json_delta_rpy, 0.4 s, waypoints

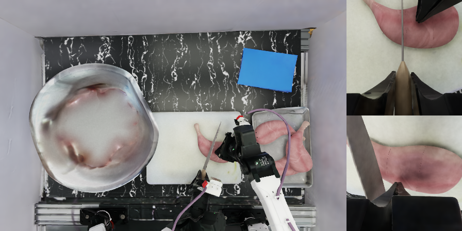R 299 -174 67, 9 28 -96, -31 -91 -29, 0. L 212 -110 85, 77 -28 -58, -34 -94 -1, 20. Camera 455 0 852, -2 1 -100, 0 -100 -1

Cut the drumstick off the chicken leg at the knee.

{"right": {"position": {"x": -4.4, "y": -3.5, "z": -20.0}, "rotation": {"roll": -0.1, "pitch": 0.4, "yaw": 1.0}}, "left": {"position": {"x": 0.8, "y": -3.3, "z": 3.3}, "rotation": {"roll": 0.3, "pitch": -0.9, "yaw": 2.1}, "grip": 0.00}}
